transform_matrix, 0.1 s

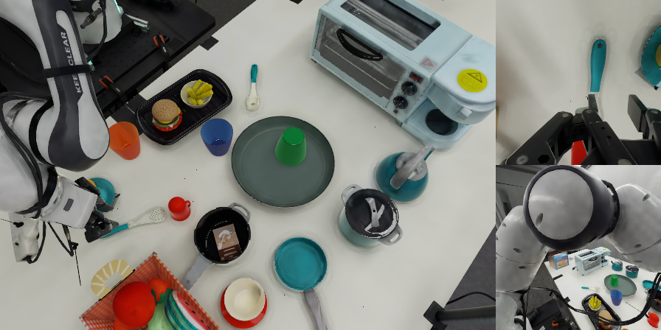R 501 -360 62, 9 25 -96, -91 42 3, 38. Camera 910 -370 857, -30 34 -89, 75 66 0
matrix: -0.415 -0.905 0.086 0.501 -0.870 0.423 0.254 -0.360 -0.267 0.030 -0.963 0.062; gripper: 0.038

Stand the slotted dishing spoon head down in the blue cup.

matrix: -0.409 -0.906 0.107 0.510 -0.875 0.422 0.238 -0.364 -0.261 0.004 -0.965 0.034
